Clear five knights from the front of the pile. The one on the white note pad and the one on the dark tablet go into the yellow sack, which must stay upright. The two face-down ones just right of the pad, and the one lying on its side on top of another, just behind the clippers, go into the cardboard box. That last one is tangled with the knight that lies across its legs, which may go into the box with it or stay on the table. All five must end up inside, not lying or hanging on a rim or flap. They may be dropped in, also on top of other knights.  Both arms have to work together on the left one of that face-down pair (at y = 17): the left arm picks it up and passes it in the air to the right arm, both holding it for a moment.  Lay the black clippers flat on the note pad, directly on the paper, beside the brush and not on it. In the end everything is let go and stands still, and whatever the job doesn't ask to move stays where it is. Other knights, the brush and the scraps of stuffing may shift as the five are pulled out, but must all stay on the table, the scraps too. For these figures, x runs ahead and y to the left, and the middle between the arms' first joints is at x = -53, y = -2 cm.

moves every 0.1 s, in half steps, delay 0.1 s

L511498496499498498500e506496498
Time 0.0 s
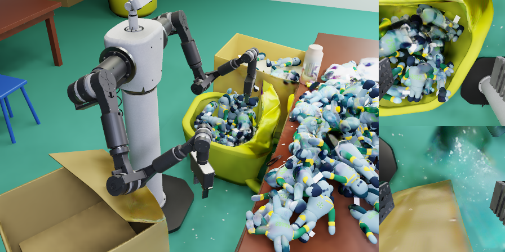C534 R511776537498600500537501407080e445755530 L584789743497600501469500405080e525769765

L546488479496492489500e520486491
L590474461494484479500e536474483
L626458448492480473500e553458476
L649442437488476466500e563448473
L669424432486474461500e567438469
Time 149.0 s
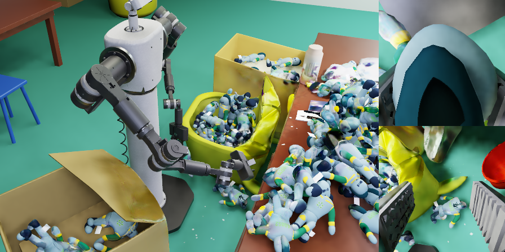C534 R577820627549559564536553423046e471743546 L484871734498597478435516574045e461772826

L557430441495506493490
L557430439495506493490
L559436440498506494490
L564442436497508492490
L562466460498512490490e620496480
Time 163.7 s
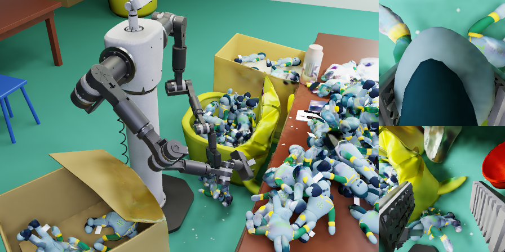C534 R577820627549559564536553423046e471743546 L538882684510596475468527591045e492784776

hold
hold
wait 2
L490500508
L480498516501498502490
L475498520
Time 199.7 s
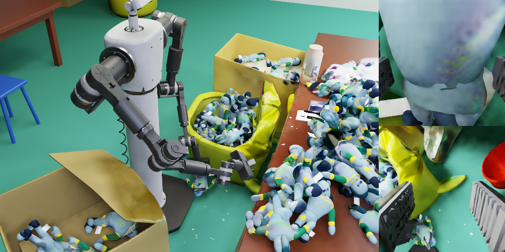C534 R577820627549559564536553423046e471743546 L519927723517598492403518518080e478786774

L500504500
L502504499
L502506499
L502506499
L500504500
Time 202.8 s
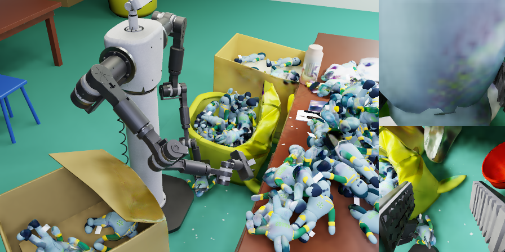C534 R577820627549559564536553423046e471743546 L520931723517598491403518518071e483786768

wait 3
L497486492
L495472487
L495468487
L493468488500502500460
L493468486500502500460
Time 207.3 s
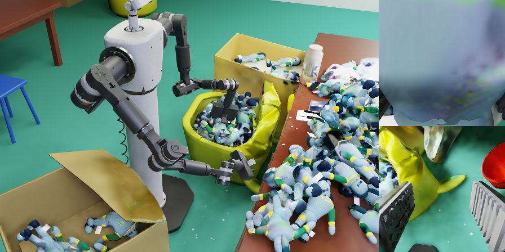C534 R577820627549559564536553423046e471743546 L542820718474596502404474485064e503781771

L510490526501498502490
L508490527
L505494515500498500490
L505498515500496500490
L506496523
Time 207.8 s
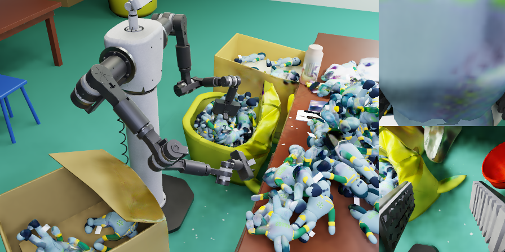C534 R577820627549559564536553423046e471743546 L544818724473596502405474484064e504780774

L507496530501498502490
L507496530
L507496530501496502490
L506498528e493502505
L506498528501496502490e493502505
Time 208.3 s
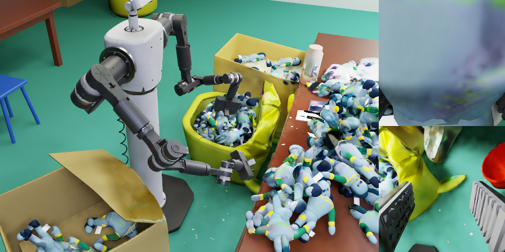C534 R577820627549559564536553423046e471743546 L546817732471596502406472481064e504780778

L504498516
L504500518
L505500526
L505500530500498500490
L507500530500496500490
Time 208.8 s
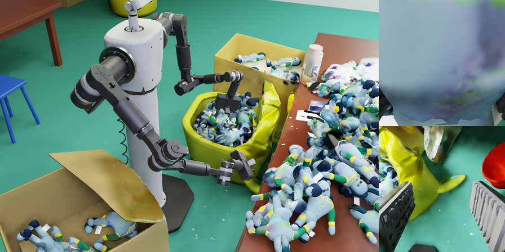C534 R577820627549559564536553423046e471743546 L547817737471596501406471480064e503780780

L507502530e491502505
L504502528503498501490e491502503
L503500526
L504500518
L502502518500496500490
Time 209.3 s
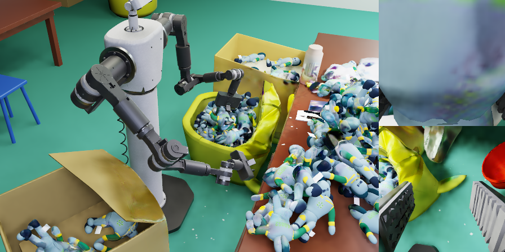C534 R577820627549559564536553423046e471743546 L548817744470595502407471478064e502780783

L503502525
L505502530
L507500530501498502490
L506500528e494502500
L506500528500496500490e491502499
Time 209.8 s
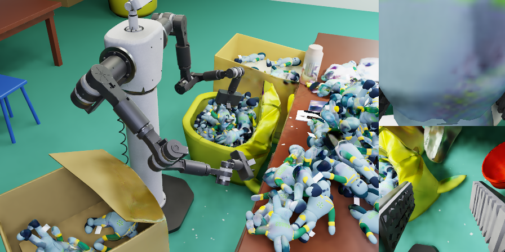C534 R577820627549559564536553423046e471743546 L549817751470595501407471476064e501780787

L503502525
L502502518
L503500520
L504500524503498501490
L505502530e495500504
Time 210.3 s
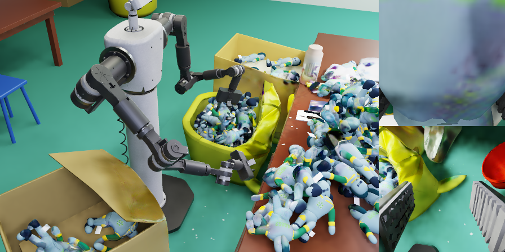C534 R577820627549559564536553423046e471743546 L550817757469595501408470474064e500780789

L507502530500496500490e492502503
L505502526
L504500528
L505500530501498502490
L502502518
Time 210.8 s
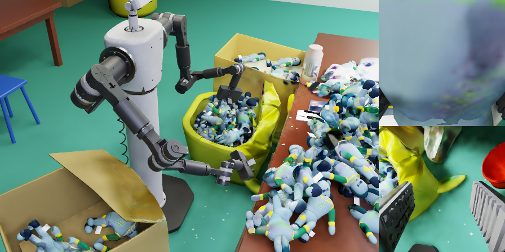C534 R577820627549559564536553423046e471743546 L551818764468595500409470472064e499780791

L502502518502498499490
L503502525e491502499
L504504528500496500490e491502499
L503506526
L502504529
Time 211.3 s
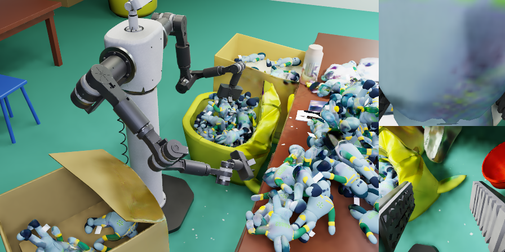C534 R577820627549559564536553423046e471743546 L552818770468595500410470470064e498780793

L504504528502496499490
L504504528
L501508527
L499510528502496499490e489502500
L497512527e488504496
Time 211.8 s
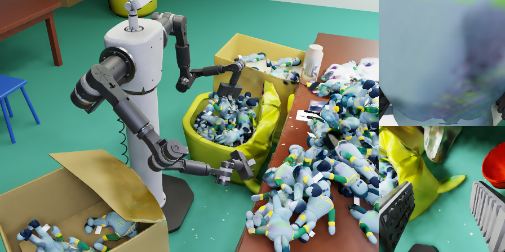C534 R577820627549559564536553423046e471743546 L553820778469595500410471467064e497779797

L497514522
L499514526500496500490
L499512526
L499510520502498499490
L495514517501498497490
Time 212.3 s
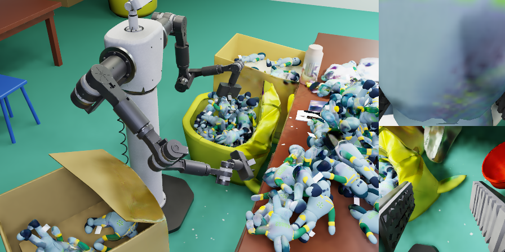C534 R577820627549559564536553423046e471743546 L552823783469595500411471465064e494780798

L494520517501496497490e479506495
L490522521e478506491
L492522514501496497490
L493522515
L491522516501498497490
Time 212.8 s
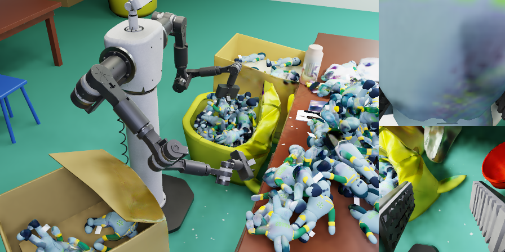C534 R577820627549559564536553423046e471743546 L551828788472596500411474462064e489780798

L493514511
L493516509499498498490
L491522510501498497490e479506489
L489524510501496497490e476506485
L489524504
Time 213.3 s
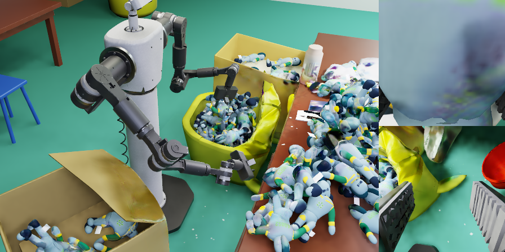C534 R577820627549559564536553423046e471743546 L549834790475597500411477461064e485781799

L488522509501496497490
L490520508
L492516507
L494514506502498499490
L494514506e484504485
